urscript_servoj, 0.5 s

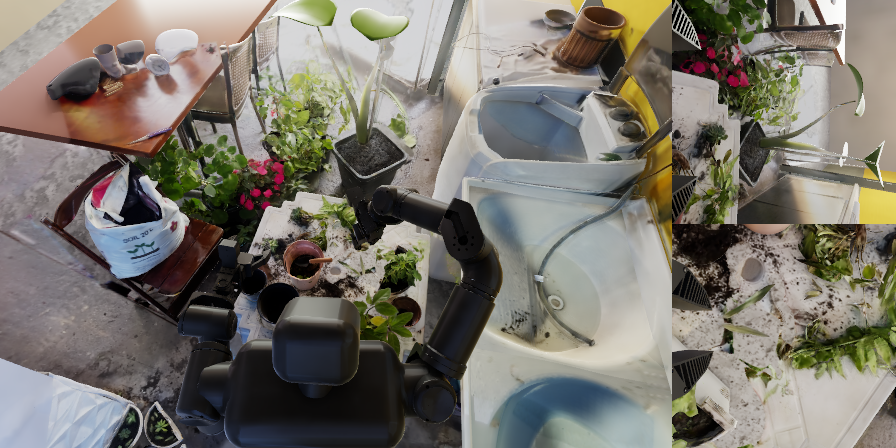R joints 53 -154 -48 -89 -159 50 -39, 497 -138 202, 21 -2 -98, 36 -93 10, 33. L joints 1 9 9 -156 16 77 -4, 476 221 258, 94 -16 -29, -17 -99 0, 94. Camera -151 -20 1257, 57 -2 -82, 1 -100 3
servoj([0.9197, -2.6829, -0.8354, -1.5605, -2.7683, 0.8789, -0.6735]) # right
rq_move(165) # right
servoj([0.0256, 0.1491, 0.1534, -2.7295, 0.2746, 1.3478, -0.0626]) # left
rq_move(0) # left

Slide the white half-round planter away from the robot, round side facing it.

servoj([0.8955, -2.5971, -0.7871, -1.6513, -2.8608, 0.6979, -0.7828]) # right
rq_move(164) # right
